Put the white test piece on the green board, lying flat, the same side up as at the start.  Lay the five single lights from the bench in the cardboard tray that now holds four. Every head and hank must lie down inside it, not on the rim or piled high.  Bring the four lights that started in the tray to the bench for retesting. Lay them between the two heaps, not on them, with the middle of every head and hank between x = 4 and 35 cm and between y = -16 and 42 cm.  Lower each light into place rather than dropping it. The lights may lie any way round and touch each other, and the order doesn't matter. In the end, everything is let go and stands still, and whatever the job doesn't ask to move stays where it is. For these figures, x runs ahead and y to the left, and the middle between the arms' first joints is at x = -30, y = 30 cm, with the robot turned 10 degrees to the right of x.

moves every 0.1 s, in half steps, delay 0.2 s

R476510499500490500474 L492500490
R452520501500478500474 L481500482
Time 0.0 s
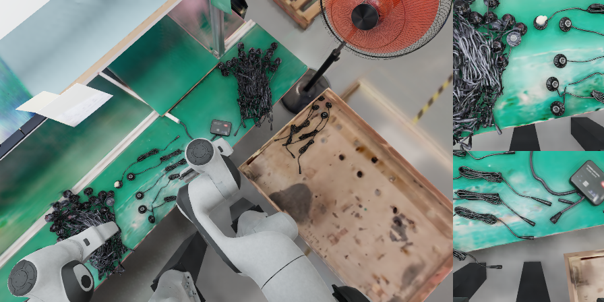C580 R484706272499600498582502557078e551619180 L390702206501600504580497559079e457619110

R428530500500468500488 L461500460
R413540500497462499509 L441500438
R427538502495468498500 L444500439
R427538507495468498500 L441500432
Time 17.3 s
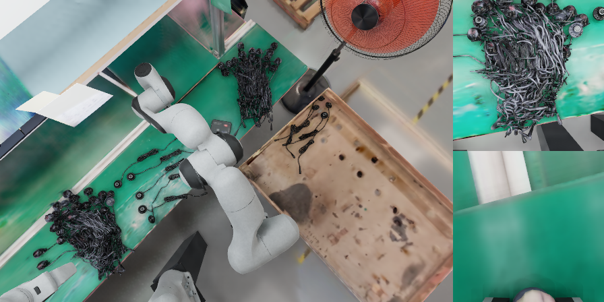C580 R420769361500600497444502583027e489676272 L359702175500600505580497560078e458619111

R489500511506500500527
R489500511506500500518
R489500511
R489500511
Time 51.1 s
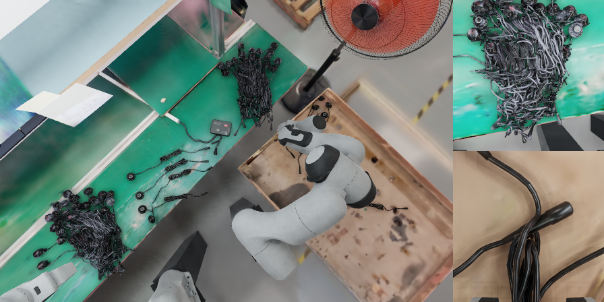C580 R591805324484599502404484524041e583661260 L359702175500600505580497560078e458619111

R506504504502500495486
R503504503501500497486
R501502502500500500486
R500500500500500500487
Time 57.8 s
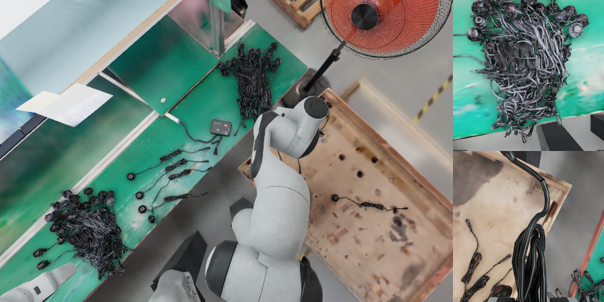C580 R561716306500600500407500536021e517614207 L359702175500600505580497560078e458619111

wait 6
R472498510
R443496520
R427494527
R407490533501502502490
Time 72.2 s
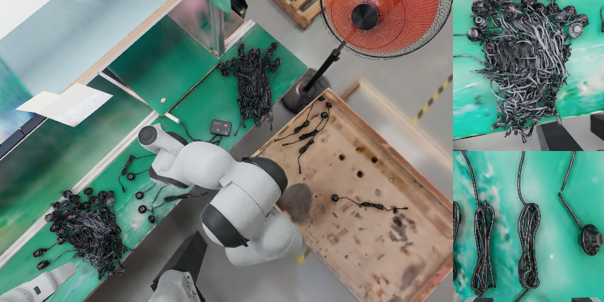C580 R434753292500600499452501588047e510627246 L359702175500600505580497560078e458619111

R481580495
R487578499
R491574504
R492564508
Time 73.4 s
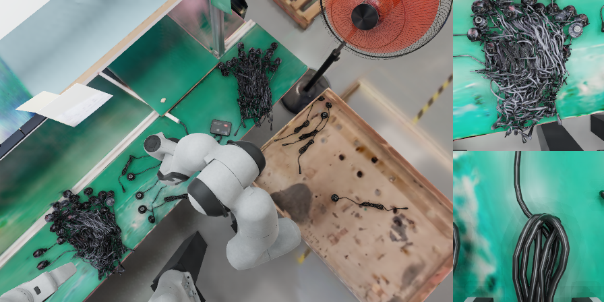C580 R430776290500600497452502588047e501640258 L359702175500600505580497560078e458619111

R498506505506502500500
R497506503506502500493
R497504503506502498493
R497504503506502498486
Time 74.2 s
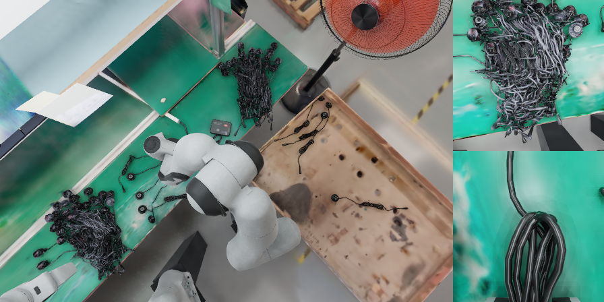C580 R430777290500600499452501588024e500641258 L359702175500600505580497560078e458619111

R500500500500500500486
R500500500500500500493
R500500500500500500493
R494482496500500500493
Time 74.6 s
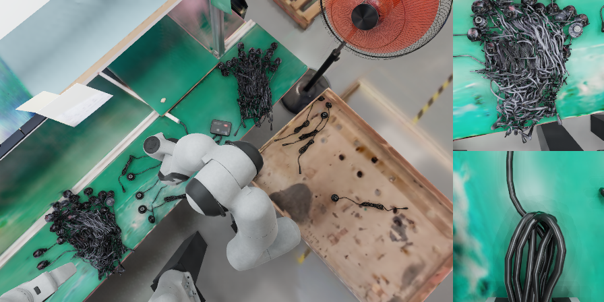C580 R430777290500600499452501588023e500641258 L359702175500600505580497560078e458619111

R489464494
R477424488
R470384480
R469350474499504498490
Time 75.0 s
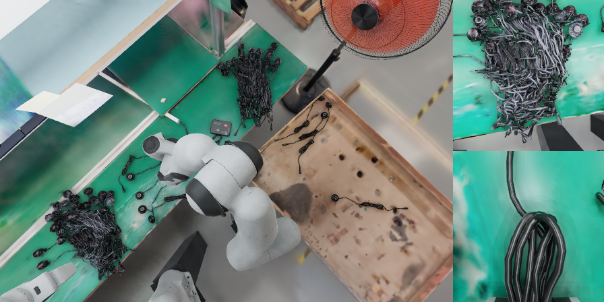C580 R428775290499600500452500587023e500639257 L359702175500600505580497560078e458619111

R475332471
R481328471500502496490
R488332471
R497336473500502494490
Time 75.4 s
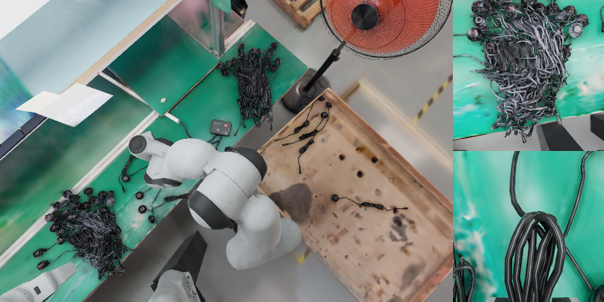C580 R419756287498600500455499589023e503632250 L359702175500600505580497560078e458619111

R503340477
R536348492498502494490
R565356501496502495490
R595392514
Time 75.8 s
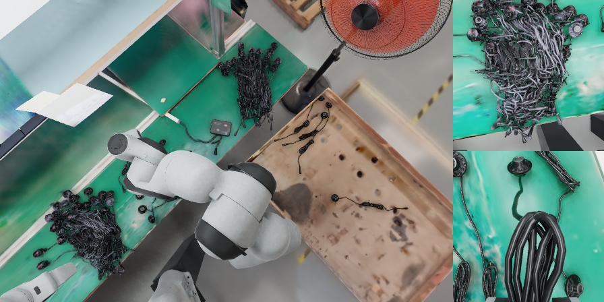C580 R415733285498600501457498590023e508623237 L359702175500600505580497560078e458619111

R613424520498502496490
R619454515
R623478509
R625488508498502494490
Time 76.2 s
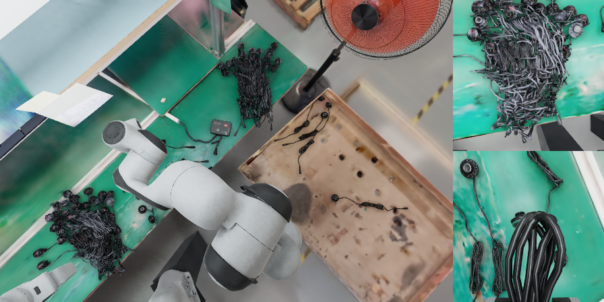C580 R425719291498600501459498591023e513617227 L359702175500600505580497560078e458619111

R624492511
R624490511
R622490511498502496490
R621490510
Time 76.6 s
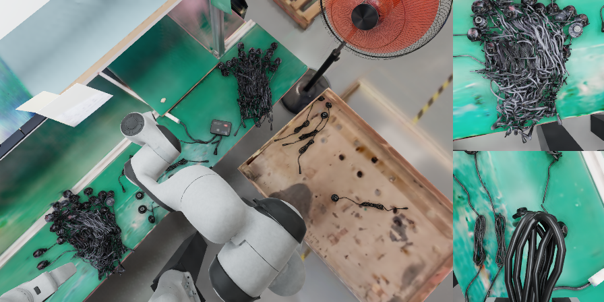C580 R439718296499600500461499592023e517615220 L359702175500600505580497560078e458619111

R619488509
R619488509497502499490
R616488508
R616490508497502499490
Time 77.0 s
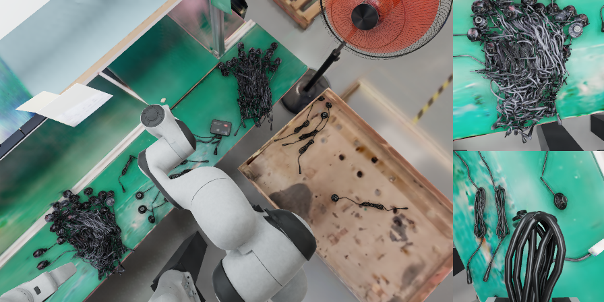C580 R453717302500600501462499593023e519614216 L359702175500600505580497560078e458619111

R615490506
R613490505497502499490
R612490503
R610490504496502502490
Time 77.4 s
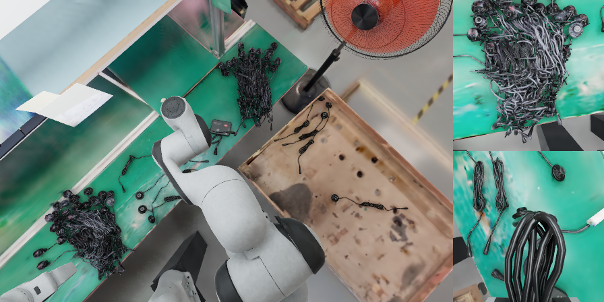C580 R468716308500600501464499593023e521613214 L359702175500600505580497560078e458619111

R610490504
R609490502496502502490
R607488502
R605488501496502502490
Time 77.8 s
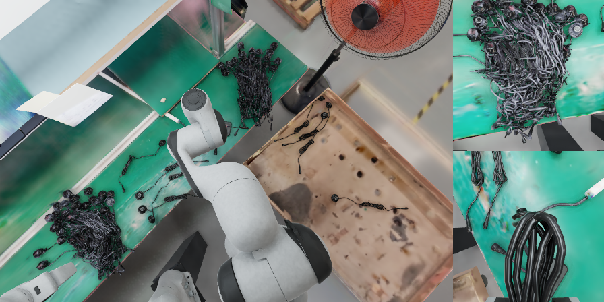C580 R482716313500600501466499594023e523613213 L359702175500600505580497560078e458619111

R605488501
R605488501496502500490
R603488502
R602488500
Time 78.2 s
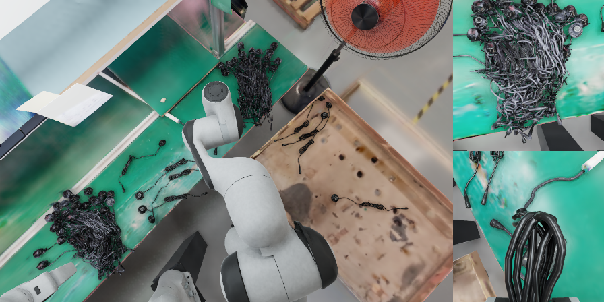C580 R497715319500600501469499595023e525613213 L359702175500600505580497560078e458619111

R603488502497500499490
R603488502
R604488500
R604488500496498500490
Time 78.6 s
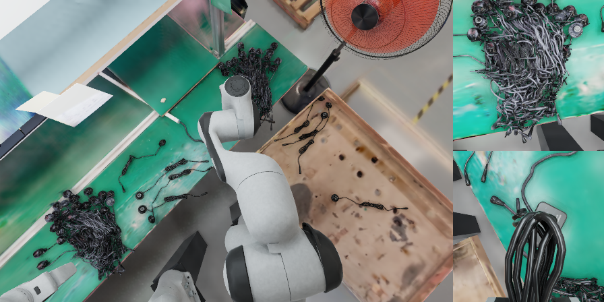C580 R511715322500600501471499596023e527613214 L359702175500600505580497560078e458619111

R602490500496500500490
R602492496
R602494494
R601496492496498500490
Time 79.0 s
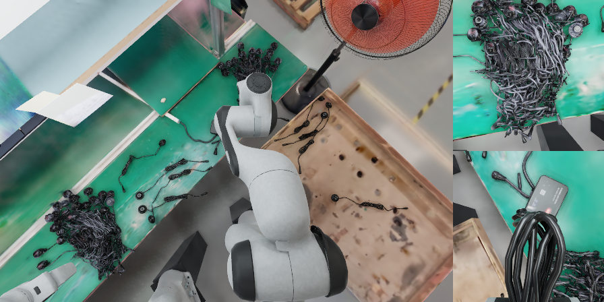C580 R526714324500600502473498596023e529613214 L359702175500600505580497560078e458619111

R599498489
R599502487494500500490
R599504487494500500490
R595506484494500502490
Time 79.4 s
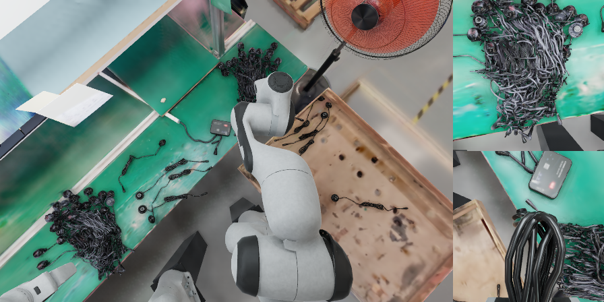C580 R541713324501600502475498597023e531613215 L359702175500600505580497560078e458619111

R585506481494498502490
R573506482494496502490
R558504484494496502490
R546502485496496502490
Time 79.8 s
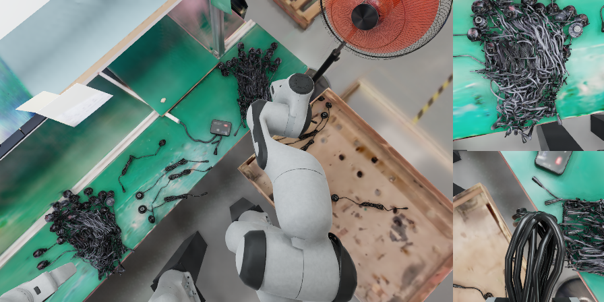C580 R555714323501600502477498597023e533613215 L359702175500600505580497560078e458619111

R531502487496496502490
R525502487496496502490
R523502488496496502490
R523502488496494502490
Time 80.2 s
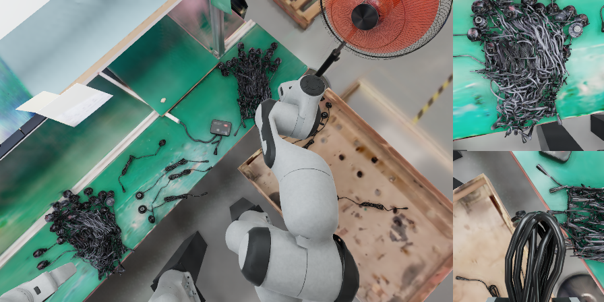C580 R560714322501600502478499598023e534613216 L359702175500600505580497560078e458619111

R525502487496494502490
R525504487496496502490
R525504487496496502490
R521502489496496502490
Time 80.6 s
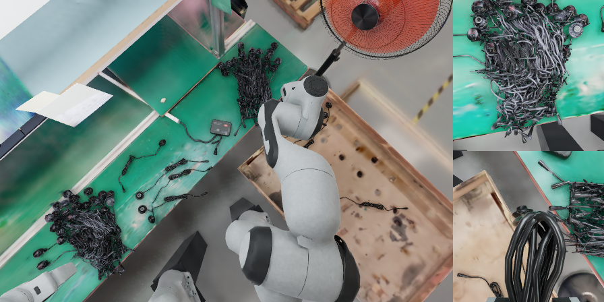C580 R563714321501600501478499598023e534613216 L359702175500600505580497560078e458619111

R515502489496494502490
R510502492496494502490
R508502492496494502490
R506502493496494502490
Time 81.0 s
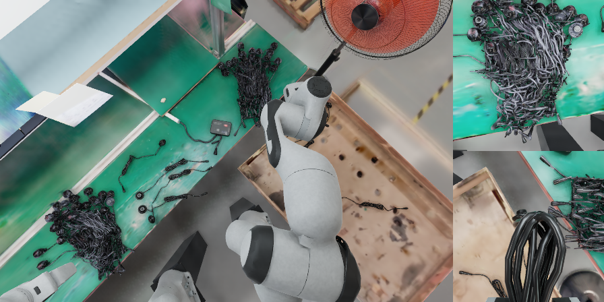C580 R565715321501600501479499598023e535613216 L359702175500600505580497560078e458619111

R505502491497494503490
R505500491
R501500493
R498498496
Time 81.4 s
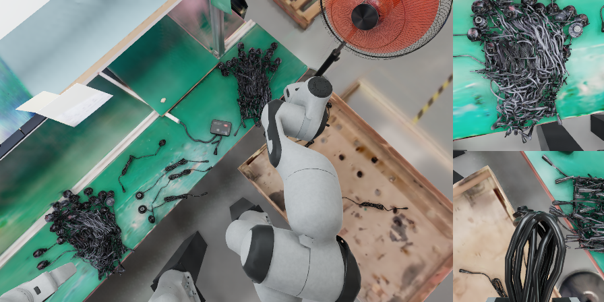C580 R566715320501600501477500597023e535613216 L359702175500600505580497560078e458619111

R493498499
R492498501
R492498501
R496500500
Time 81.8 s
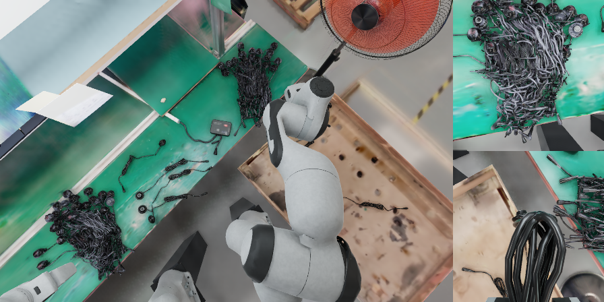C580 R566715320501600500476501597023e535613216 L359702175500600505580497560078e458619111

hold
hold
hold
hold
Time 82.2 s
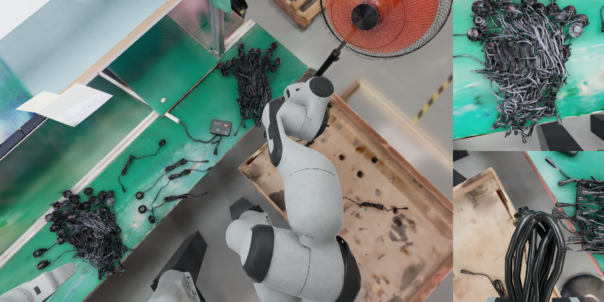C580 R566715320500600500476500597023e535613216 L359702175500600505580497560078e458619111

R519510479500502500490
R539520460500506500490
R549528447499506498490
R559534434501508497490
